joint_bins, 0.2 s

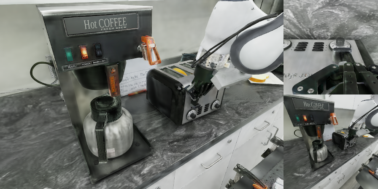R joints 1 -15 29 -155 2 153 29, 400 199 120, 22 0 -98, 4 100 0, 0. Camera 45 635 456, 75 -44 -49, -52 -86 -2

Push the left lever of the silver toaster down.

130 125 126 128 130 124 126 0
